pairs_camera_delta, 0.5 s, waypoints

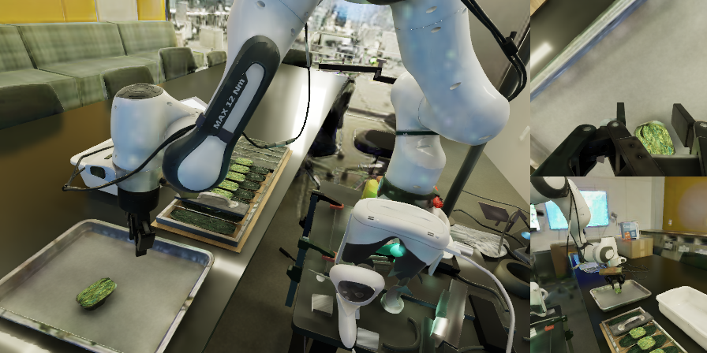R -278 146 647, -24 82 52, 55 55 -63, 48. Camera 586, 12 -86 -50

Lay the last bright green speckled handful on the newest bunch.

position x=-49 y=+42 z=-38 rotation rx=+3.8 ry=-12.6 rz=-11.4 grip=-1
